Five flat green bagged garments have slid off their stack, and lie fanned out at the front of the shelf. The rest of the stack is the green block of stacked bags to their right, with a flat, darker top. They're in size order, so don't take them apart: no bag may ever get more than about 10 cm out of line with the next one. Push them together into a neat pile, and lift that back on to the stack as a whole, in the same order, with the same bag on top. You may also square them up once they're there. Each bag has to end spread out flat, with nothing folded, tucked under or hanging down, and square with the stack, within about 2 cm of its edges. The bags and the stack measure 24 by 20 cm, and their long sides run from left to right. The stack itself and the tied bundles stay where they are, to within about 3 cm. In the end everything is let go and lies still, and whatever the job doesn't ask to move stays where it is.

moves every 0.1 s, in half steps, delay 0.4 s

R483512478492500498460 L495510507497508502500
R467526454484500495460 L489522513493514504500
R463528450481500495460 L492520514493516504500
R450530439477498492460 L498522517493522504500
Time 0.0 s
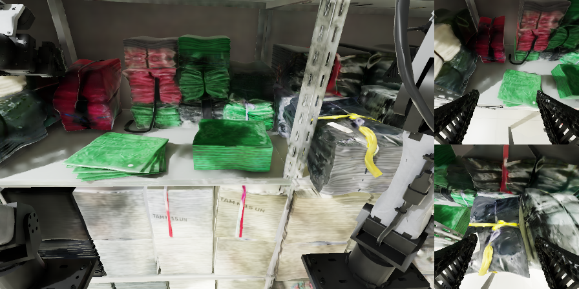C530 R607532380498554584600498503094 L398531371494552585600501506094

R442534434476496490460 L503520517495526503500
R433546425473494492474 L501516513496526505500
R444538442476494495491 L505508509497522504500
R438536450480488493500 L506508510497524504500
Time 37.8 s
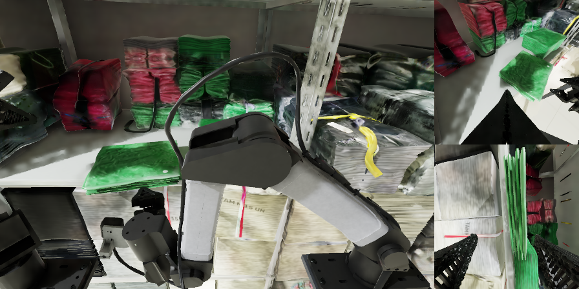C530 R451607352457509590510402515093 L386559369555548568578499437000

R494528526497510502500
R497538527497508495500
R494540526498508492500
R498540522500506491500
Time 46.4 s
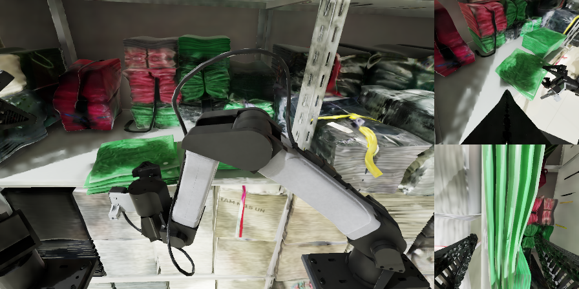C530 R448603374466506594496400504094 L386559369555549568578499437000

L539534556492518511500
L544538567492520511500
L530534557493514508500
L524538560492514509500
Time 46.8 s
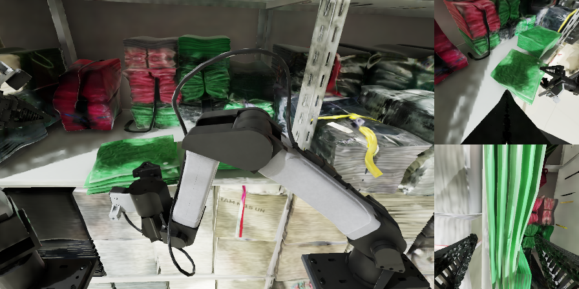C530 R448603374466506594496400505094 L393559373560551562572499431000

L527540565492516511500
L542544575491520512500
L533540559494516510500
L529542559492514511500
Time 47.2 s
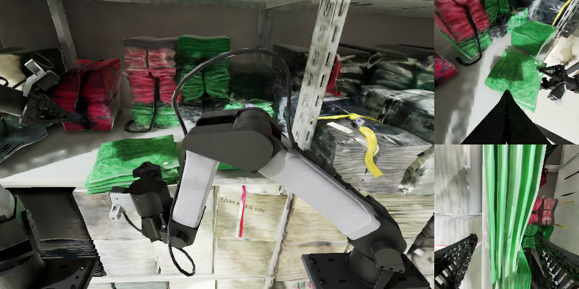C530 R448603374466506594496400505094 L401562381564555553564500423000

L532542565492516511500
L545546576491520512500
L537544557492516509500
L536546556492516509500
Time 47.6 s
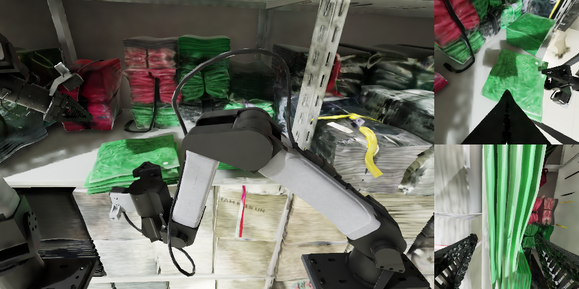C530 R448603374466506594496400505094 L409565389567560544555500416000

L536546560492518511500
L546550570491522512500
L543550547489518509500
L543554540484518509500
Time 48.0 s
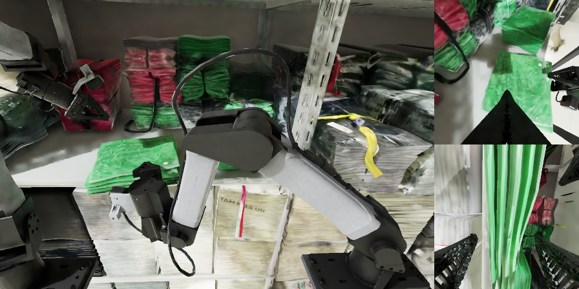C530 R448603374466506594496400505094 L416569398568564535546500411000

L543554540483520510500
L552556556484524512500
L547558535482520508500
L545566527480520509500
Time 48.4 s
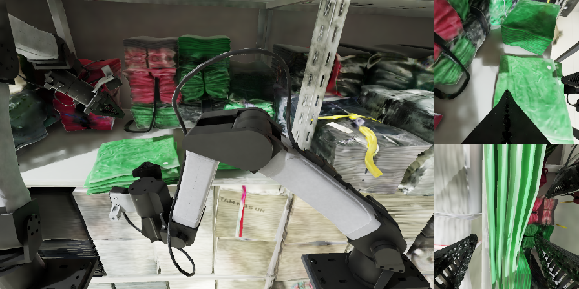C530 R448603374466506594496400505094 L423571408568568528536502407000

L541570528480522509500
L542574543483524510500
L544598533480522509500
L538616515476520507500
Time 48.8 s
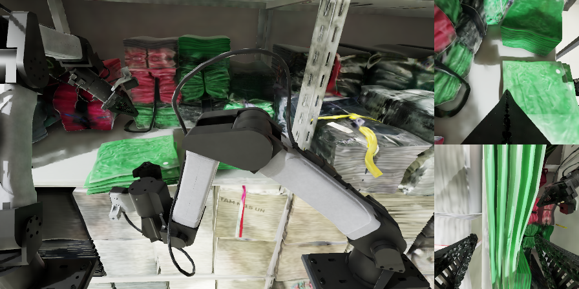C530 R448603374466506594496400505094 L430574417567572519527500404000

L521604497478514506500
L511606499481510504500
L507606501483510503500
L509588504489508501500
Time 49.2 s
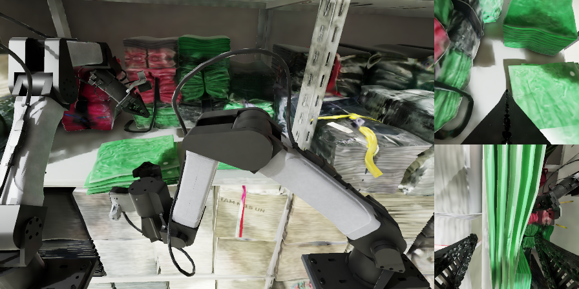C530 R448603374466506594496400505094 L437580427566574511518499402000

L514584488485510502500
L520578470482514501500
L526570456479516500500
L527568446476518498500
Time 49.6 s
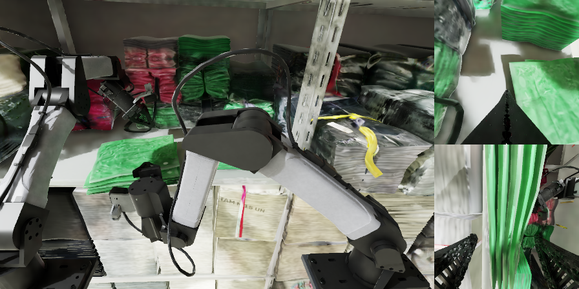C530 R448603374466506594495400505094 L438590429565575505515494401000

L523562451477514499500
L518556451478512498500
L516552452481510499500
L516546452483510498500
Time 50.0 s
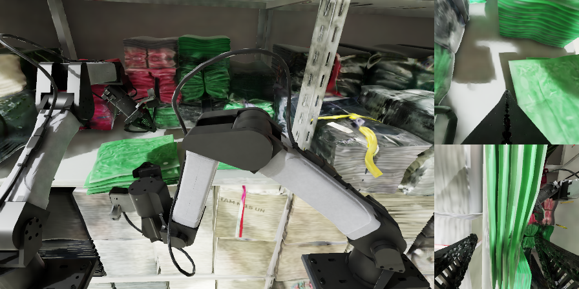C530 R448603374466506594495400505094 L440594428565576501511491401000

L516528468490508499500
L518510479499508498500
L517500481503506498500
L517500477503506498500
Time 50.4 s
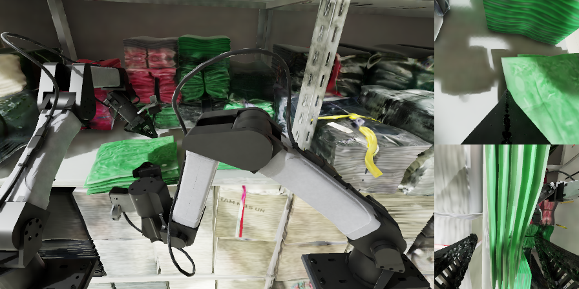C530 R448603374466506594495400505094 L441599422565575492508482402000

L519496480506506499500
L516494488506506499500
L514496492506504499500
L513498495503504498500
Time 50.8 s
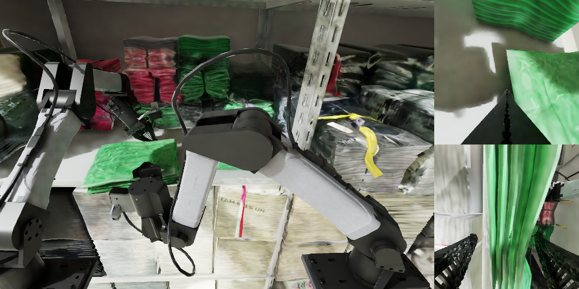C530 R448603374466506594495400505094 L442602418565575488507478403000

L510500494
L510498494
L510498494
L510498494
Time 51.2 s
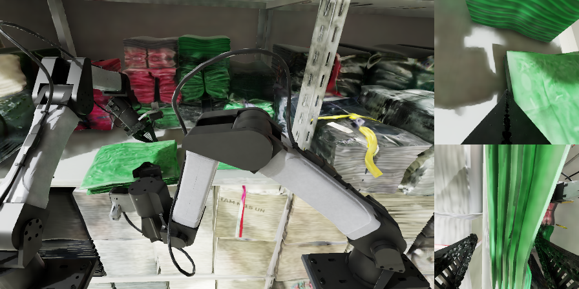C530 R448603374466506594495400505094 L443602416565575488506479402000

L509496495
L507496496
L505498497
hold
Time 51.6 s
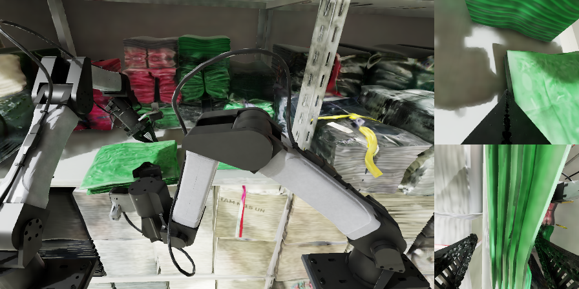C530 R448603374466506594495400505094 L443602416565575488506480402000

hold
hold
hold
hold
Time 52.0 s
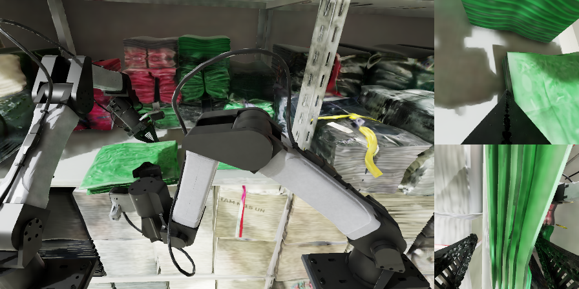C530 R448603374466506594495400505094 L444602416565575488505480402000

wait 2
R500500500500500500460 L495490524503496501500
R500500500500500500460 L490480547505494502500
R500500500500500500460 L479454548510490501500
R500500500500500500460 L469454531506486503500
R500500500500500500460 L465482499490486503500
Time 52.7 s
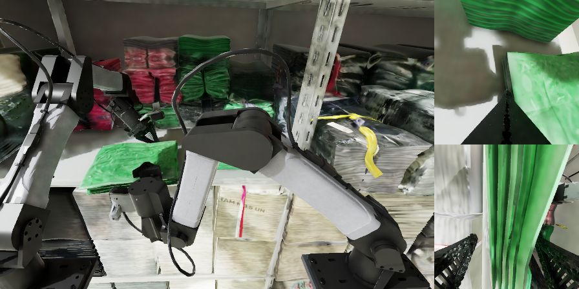C530 R448603374466506594495400505085 L445602416566575488505481402000

R502510499500498496462 L456464491493482504500
R502510499500498496462 L448436490500480504500
R502510499500498496462 L446414489506480506500
R502510499 L440414483511476503500
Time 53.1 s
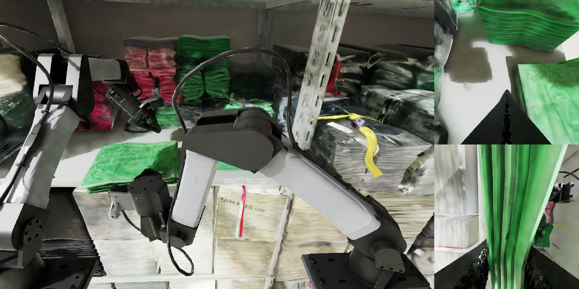C530 R448602374467505594498400504039 L445592423566575497505492400000

R502510499 L435432470507474501500
R502510499 L431454463506472499500
R503510501 L428466474511470496500
R503510501 L428476474515468494500
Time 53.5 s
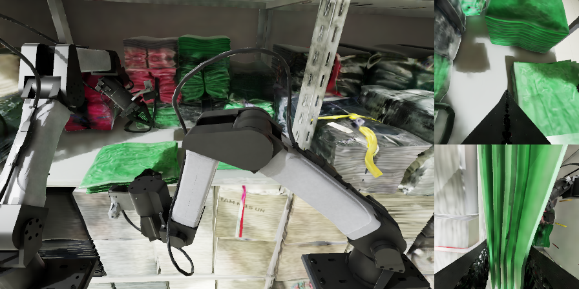C530 R448602374467505594498400504039 L439582420566575502512493401000

R503510501 L430480473517468493500
R503508501 L428480474518468492500
R503508501 L426478475518468492500
R503508501 L428478474518468492500
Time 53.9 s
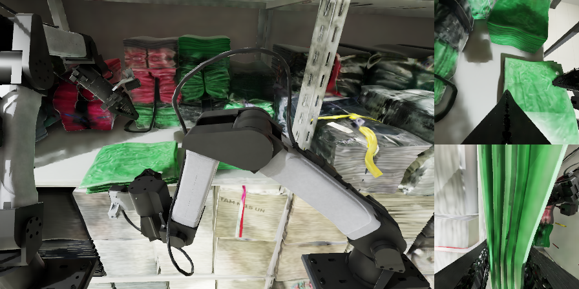C530 R448602374467505594498400504039 L430573410567574510523492403000

R502506499496500505490 L429478471517468490500
R500504500492500514490 L429478469517468490500
R497500499489500522490 L429478469516470491500
R497498499487502530490 L428478465516470491500
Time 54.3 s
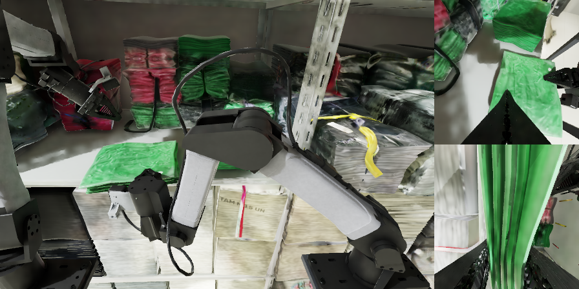C530 R448602374467505594498400504039 L421570400568570523537495407000

R496496500483502539490 L428478462516470491500
R493494499482502545490 L429480460514472492500
R490486499480502546490 L430480457516474491500
R489480497479502548490 L431480454514474492500
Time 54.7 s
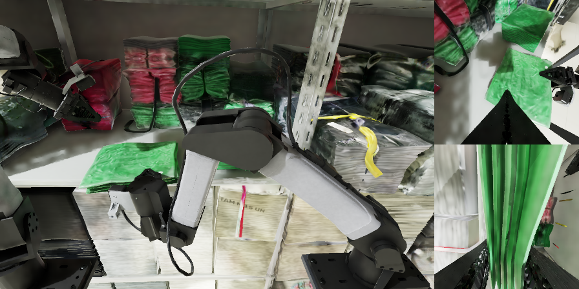C530 R448602374467505594499400505038 L411567390566564538551498414000

R487476498479500548490 L436484447510476490500
R485470497482500545490 L442484446509478488500
R484468495484500541490 L451486450508482489500
R484466495485498538490 L461490455505484488500
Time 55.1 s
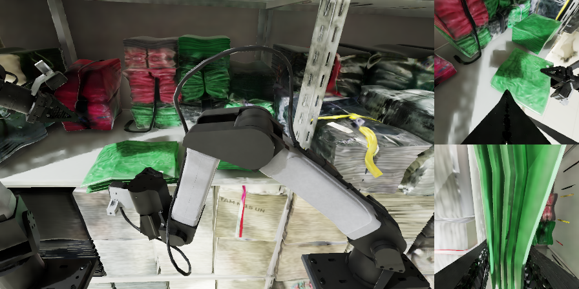C530 R448600374468505594506400507038 L400563382562558553565500424000

R481462495487498537490 L470492464504488491500
R481460495488498536490 L476494470502490492500
R481460495489498538490 L482496476501492493500
R480454493491498537490 L488498484501496493500
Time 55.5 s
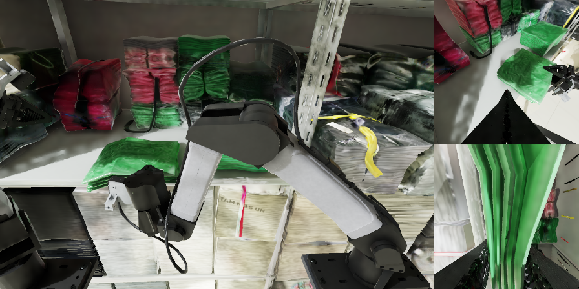C530 R448599375468506595511401510038 L390560374556553564574502433000

R478448494492498539490 L492500491499498494500
R478442494490498540490 L494502494
R478438494490498540490 L494504497497498495500
R475432493491498542490 L492504498497496495500
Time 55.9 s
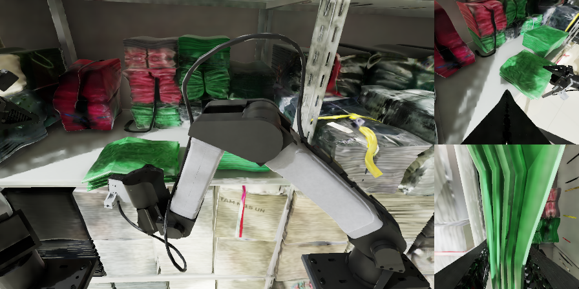C530 R448598375469508595512401512038 L387559370554550568578502437000

R475430493493498541490 L490504499497496495500
R476430495496498541490 L492504498
R476432495496498541490 L493504499
R476432495496498541490 L497504502
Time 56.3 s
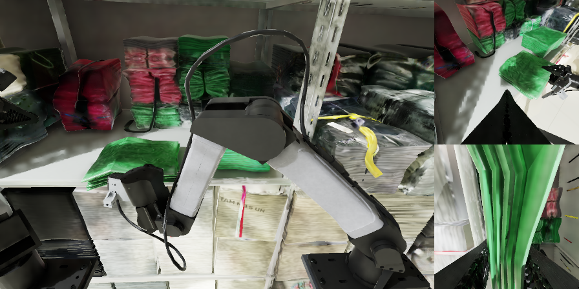C530 R448598375469510595512402514038 L387558369555549568577502436000

R475432493496498541490 L497504502
R476432495496498541490 L497504502
R476432495496498541490 L497504502
R476434495498498540490 L497502502
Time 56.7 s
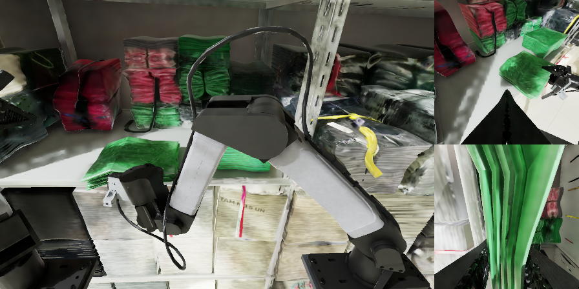C530 R448598375469511594511402515038 L387558368554549568578501438000

R476438495498498538490
R478444494501498534490
R481450495501498527490
R485460497502498520490
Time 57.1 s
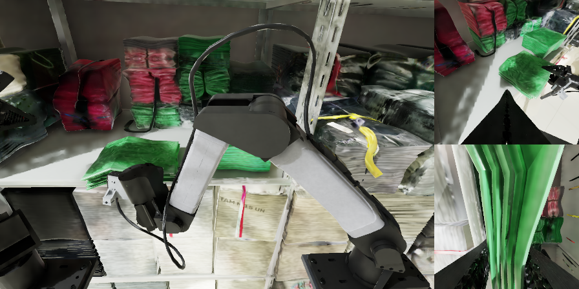C530 R448597375469511594514402516038 L386559368555548568578499438000

R492468502503500514490
R499474507505502509490
R504478507506504506490
R505480509505504504490
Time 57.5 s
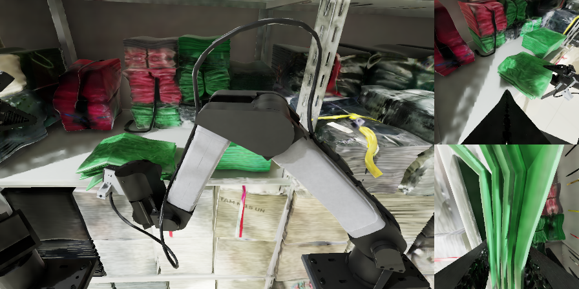C530 R445594373467510594524405518038 L386559368555548568578499438000

R507484508504504503490
R507486508
R506488506
R506490506
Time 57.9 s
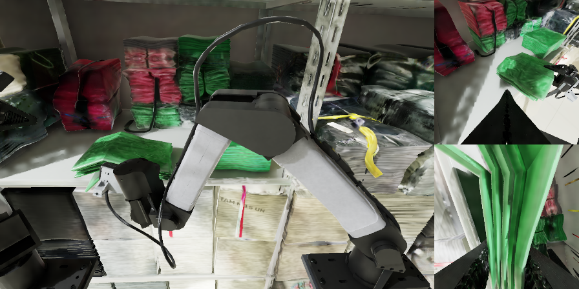C530 R444592373465509593527406519038 L386559368555548568578499438000

R505492504
R505494504
R504496503
R504498503
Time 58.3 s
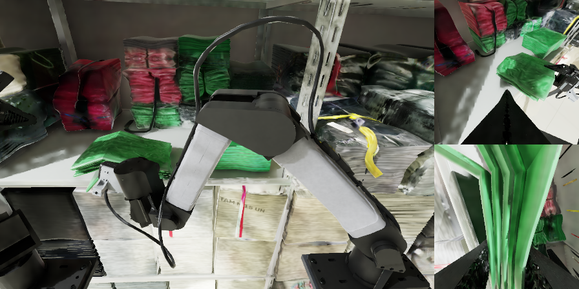C530 R444591373465508593528406518038 L386559369555548568578499438000

R504500503
R504500503
R504500503
hold
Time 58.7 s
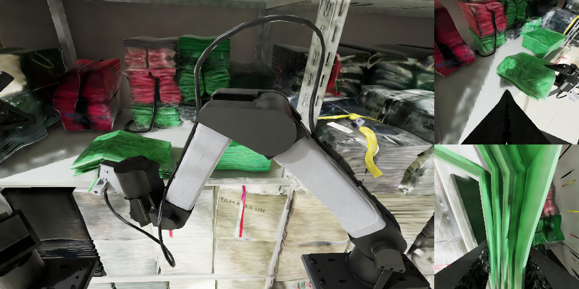C530 R444590373465507593528406518038 L386559369555548568578499438000

hold
hold
hold
hold
hold
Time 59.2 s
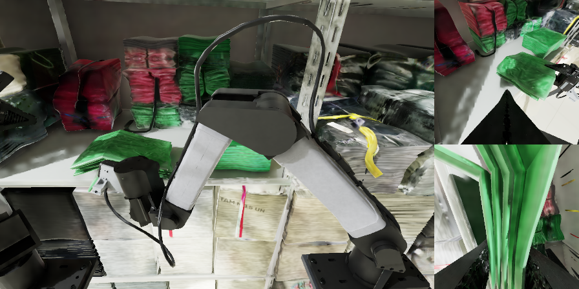C530 R444590373465507594528406518038 L386559369555548568578499438000

hold
R498468505506502485490
R496436509510504474490
R497404515515506462490
R497388520517508453490
R526404534515510450490
R556430546513512445490
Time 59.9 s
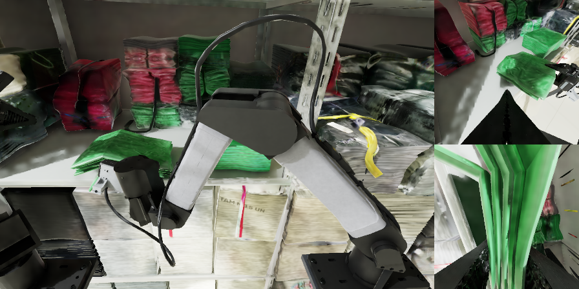C530 R444588373466507594526405516038 L386559369555548568578499438000

R577482551507510450490
R588528551501510456490
R587562545496506461490
R553570525494500469490
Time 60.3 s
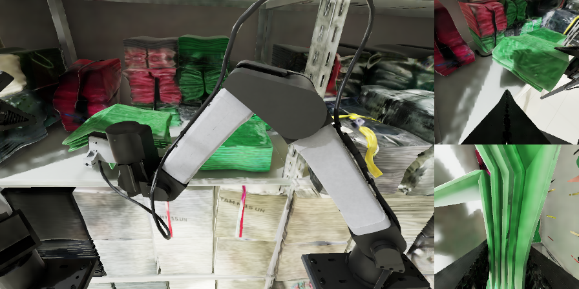C530 R444567377470501596517402506038 L386559369555548568578499438000

R548558519494496478490
R548536521497494486490
R562526525497494490490
R544520521499492494490
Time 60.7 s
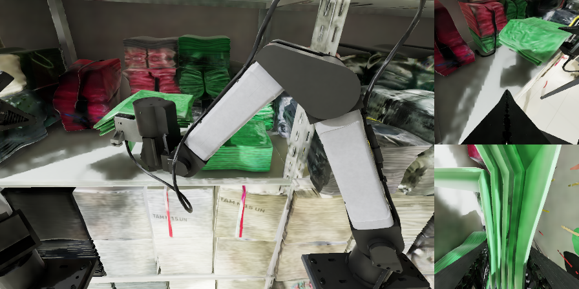C530 R459562387480501598504400502038 L386559369555548568578499438000

R549520525500494496490
R552524523500494496490
R564530524498492492490
R544528517496492493490
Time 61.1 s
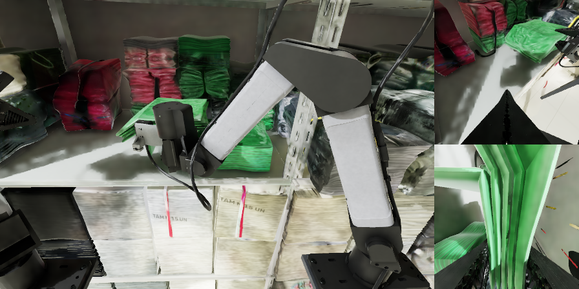C530 R469565391484504599498400504038 L386559369555548568578499438000

R546526513497492495490
R550526507498490497490
R564530503498488497490
R569534500497488495490
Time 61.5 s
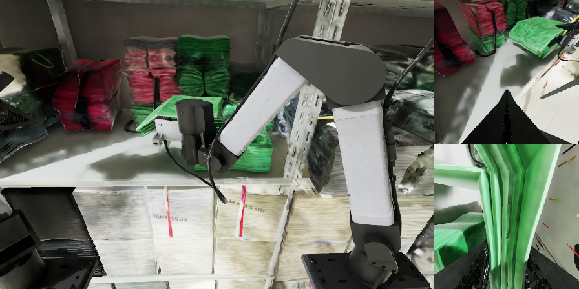C530 R480565397488504599498400503038 L386559369555548568578499438000

R573532500498488497490
R570530495499488498490
R567528492499486498490
R561528491499484498490
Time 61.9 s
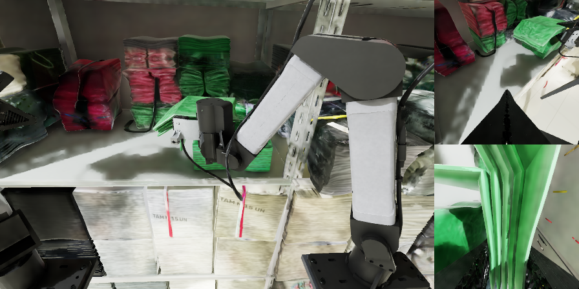C530 R491566399489504599498400504038 L386559369555548568578499438000

R556528489499484498490
R549534489496486497490
R537536488493488495490
R528542489490488494490
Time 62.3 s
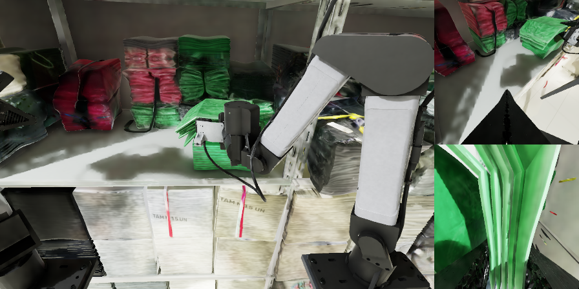C530 R506568400490505599497400505038 L386559369555548568578499438000

R524546489489490492490
R516550488489490492490
R509556488483490491490
R504560486479488491490
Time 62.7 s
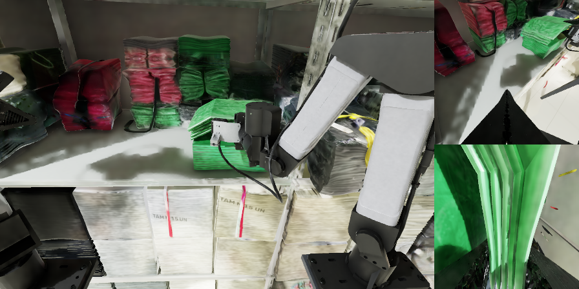C530 R515568400489504599499400504038 L386559369555548568578499438000

R504562486475488491490
R504572486469490490490
R503582485465490487490
R499582487470490487490
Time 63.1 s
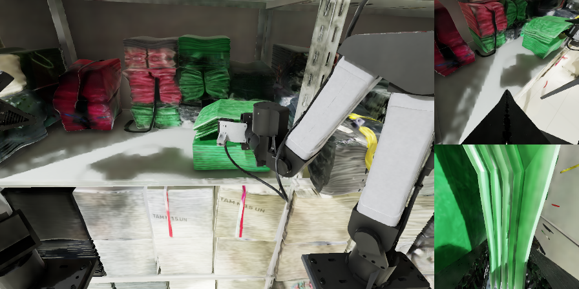C530 R519568401489505599499400505038 L386559369555548568578499438000

R495580487472488486490
R493576488476488486490
R490574487476488486490
R490572487479488487490
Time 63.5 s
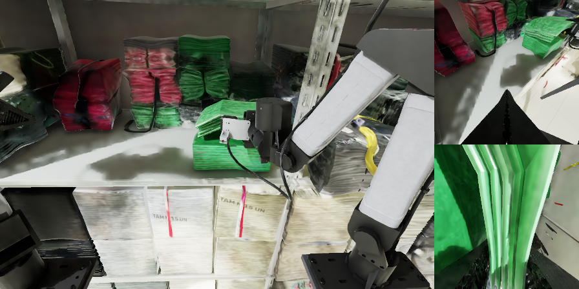C530 R521567400489509599501400509038 L386559369555548568578499438000

R490572487479488487490
R490566487479490487490
R490564487481490487490
R494554490484492488490
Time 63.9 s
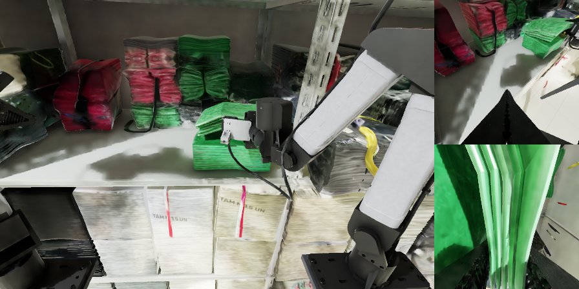C530 R521568401489511599501401511038 L386559369555548568578499438000

R495542491488494491490
R497530495492496493490
R498520497494498494490
R499516498497500495490
